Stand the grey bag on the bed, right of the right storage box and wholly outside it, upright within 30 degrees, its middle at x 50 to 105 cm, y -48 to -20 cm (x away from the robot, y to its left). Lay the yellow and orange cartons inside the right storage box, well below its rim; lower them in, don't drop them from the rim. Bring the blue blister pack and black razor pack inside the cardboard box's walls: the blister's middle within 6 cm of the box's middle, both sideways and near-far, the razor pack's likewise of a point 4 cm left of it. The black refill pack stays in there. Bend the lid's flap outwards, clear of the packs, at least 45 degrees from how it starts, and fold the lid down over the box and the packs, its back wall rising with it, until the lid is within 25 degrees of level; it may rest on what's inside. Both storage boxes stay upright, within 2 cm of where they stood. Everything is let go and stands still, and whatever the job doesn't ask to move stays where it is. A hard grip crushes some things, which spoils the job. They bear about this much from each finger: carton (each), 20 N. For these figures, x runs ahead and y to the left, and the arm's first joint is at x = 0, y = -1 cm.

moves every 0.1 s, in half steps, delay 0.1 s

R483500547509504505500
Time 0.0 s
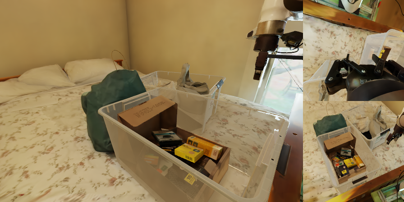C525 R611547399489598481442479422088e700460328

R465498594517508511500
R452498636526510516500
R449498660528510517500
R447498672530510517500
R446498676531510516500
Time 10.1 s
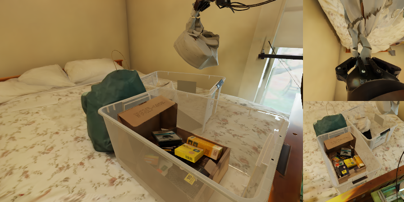C525 R566474516449564557425500434013e653462377

R498502495
R498502495
R499502497
R499502497
R499502497
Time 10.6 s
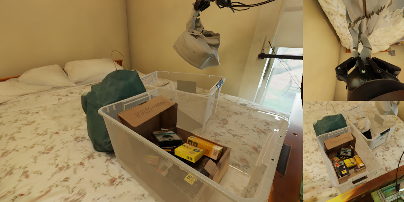C525 R566473516449564557425500434013e653462377

R499502497
R499502497
R499502497
R499502497
R499502497
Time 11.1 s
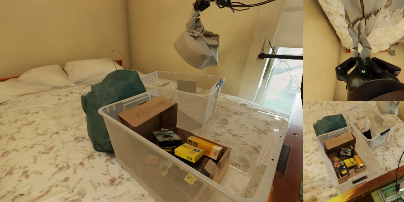C525 R566474516449564557425500434013e653462377

hold
hold
hold
hold
hold
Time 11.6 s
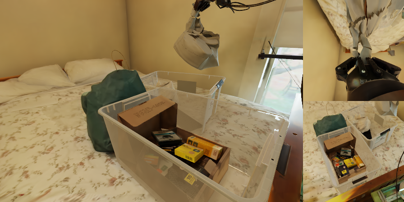C525 R566474516449564557425500433013e653462377

hold
hold
hold
hold
hold
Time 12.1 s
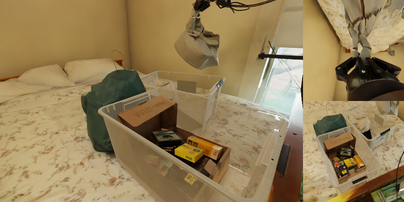C525 R566474516449565557425500433013e653462377

hold
hold
hold
R542500526
R583500552
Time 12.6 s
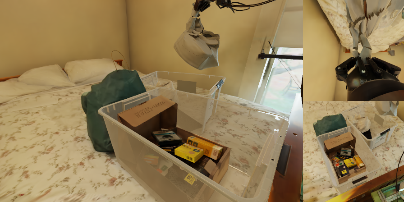C525 R566474516449564557425500433013e653462377

R620500572
R640502582
R640504582
R634502581
R626498585
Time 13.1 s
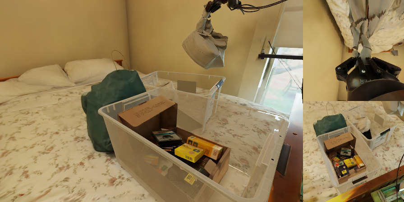C525 R590474528450564558425500434013e658462380

R621496589
R612504590
R602512589
R580536577498496499490
R563558566497496497490
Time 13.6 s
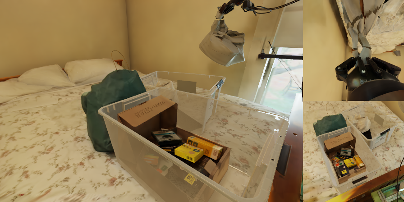C525 R618476542450564558424500435013e662466389

R536590547495496496490
R520612533494496498490
R505634517494496498490
R501648509494498498490
R500656500
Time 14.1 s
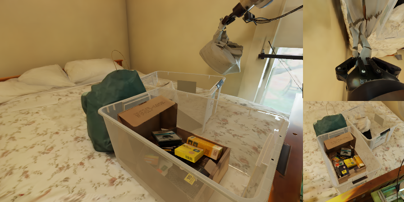C525 R625494548452568556425501434013e662469394

R500658496496500500490
R498642493496500500490
R498622493
R494604498497500501490
R492594505
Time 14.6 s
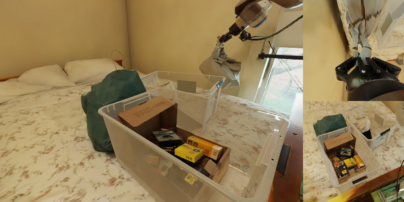C525 R626525547453571553425501433013e660470395

R482594519
R474600531
R473594537
R475584540
R482564538
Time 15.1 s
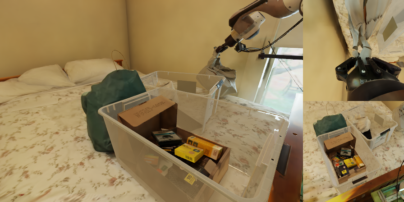C525 R622542548454571552426501433013e658474399

R487548536
R489534534
R490526533
R488524532
R487530529
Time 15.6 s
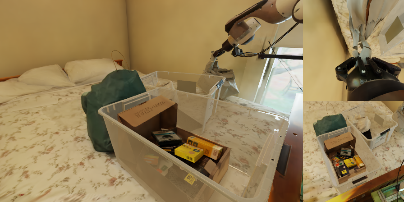C525 R620547551454571553425501433013e656477402

R487536529
R487540529
R490538528
R493534525
R496528522
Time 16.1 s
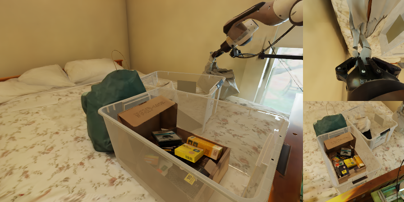C525 R619549552454571553425501433013e656479404

R497524520
R498522518499500502540
R496524516497500501540
R497524514497500501540
R496518511497500501540
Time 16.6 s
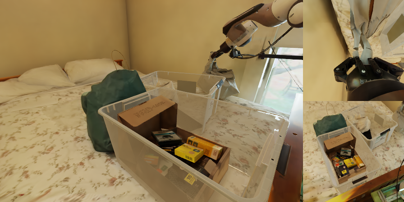C525 R619551554454571553425501434033e655480405

R497508508499500502537
R497500501499500502528
R499494497499500502519
R500494496500500500510
R500496494
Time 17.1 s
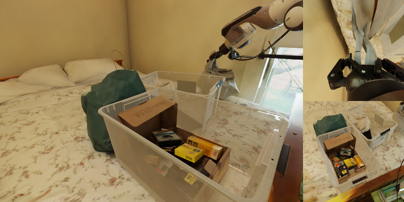C525 R618552556453571553425501434071e655482407

R501498492
R501498492
R501498492
R501498492
R501498492
R501498492
R501500492
R501500492
R501502492
R500502494
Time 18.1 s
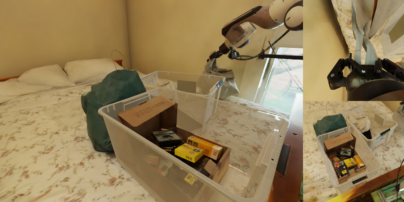C525 R618552556453570554425501434071e655482407

R500502494
R500502496
hold
hold
hold
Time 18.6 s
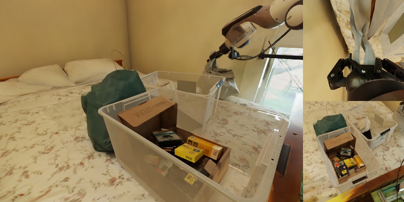C525 R618552555453571553425500434071e655481406

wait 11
R508454496500500500508
R513408488500500500508
R513370477499500502514
R508352462497500503509
R491380433490506503508
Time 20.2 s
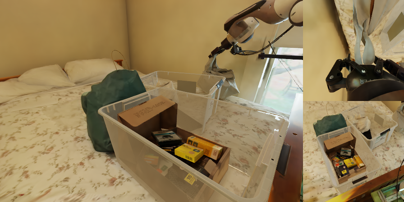C525 R621537553454571554425502434088e656476401

R476416408484514503500
R456462377477522500500
R443492355472526500500
R437504342473528498500
R440504339475530499500
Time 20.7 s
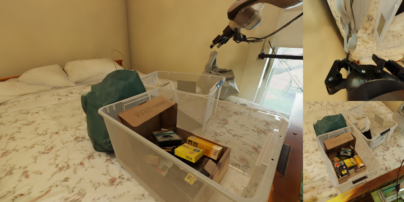C525 R615526538460577550419497442088e658467389

R443502336477532500500
R447498338478532502500
R448496340478532502500
R447494342480532503500
R447494342478532502500
